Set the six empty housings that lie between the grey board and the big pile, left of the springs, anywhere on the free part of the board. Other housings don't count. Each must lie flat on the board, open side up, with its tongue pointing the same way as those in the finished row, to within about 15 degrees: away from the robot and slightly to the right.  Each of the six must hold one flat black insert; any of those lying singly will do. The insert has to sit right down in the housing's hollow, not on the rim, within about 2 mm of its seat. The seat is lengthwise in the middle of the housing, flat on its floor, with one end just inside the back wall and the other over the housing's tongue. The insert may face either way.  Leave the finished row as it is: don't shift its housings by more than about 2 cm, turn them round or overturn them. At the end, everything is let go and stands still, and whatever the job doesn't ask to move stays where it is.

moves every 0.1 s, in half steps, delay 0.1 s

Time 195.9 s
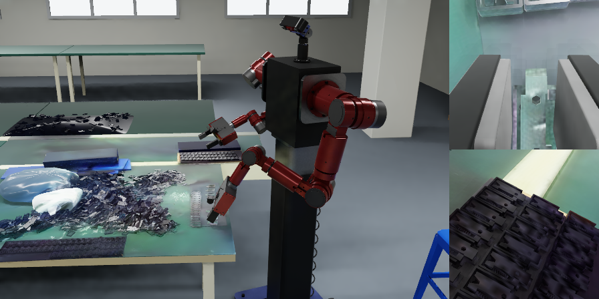C520 R471693805415540467454472584078e595656853 L484711639452587503507500600015e578679625

L504472499501500503540
L508476501500500500539
L508474501500500500518
L504484501
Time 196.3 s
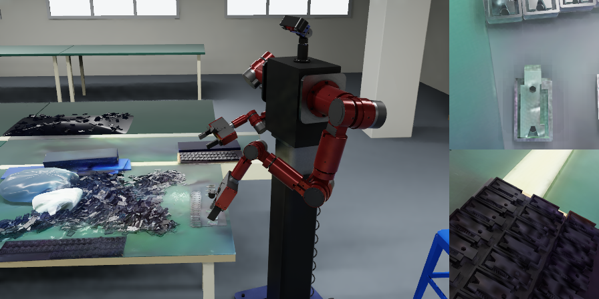C520 R471693805415540467454472584078e595656853 L485705639451587503507500600068e577678625

L498496499
hold
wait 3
L503490499498498499500e493498513
L508470496495496496500e483496543
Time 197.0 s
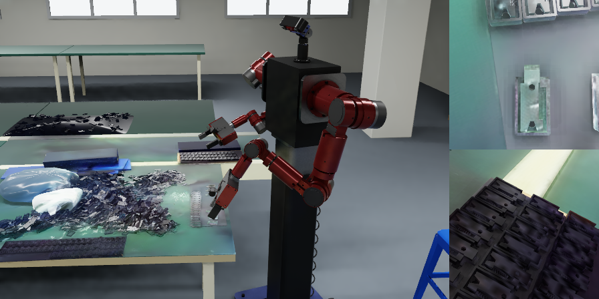C520 R471693805415540467454472584078e595656853 L486704639451587503506500600070e576678627

L520450497495492490500e471488577
L537442503499488485500e464478595
L549446511504488482500e467472599
L549456518508492484500e472470584
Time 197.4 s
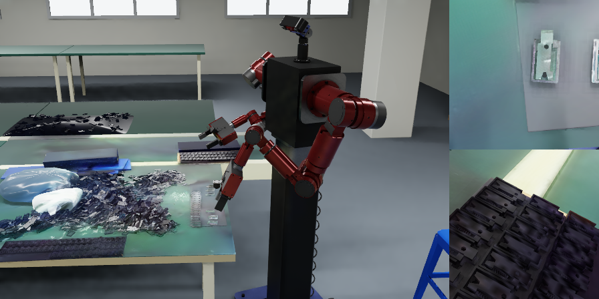C520 R471693805415540467454472584078e595656853 L493694637460592496500504600070e570675640

L534472518508496490500e483478553
L514488509506498496500e494490523
hold
hold
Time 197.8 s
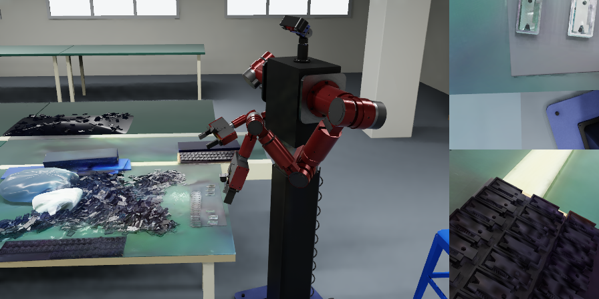C520 R471693805415540467454472584078e595656853 L499689640467594499496500600070e567671651

hold
hold
R496500499e498504499
R487502500496504499500e491512497
R473500497492508497500e479526493
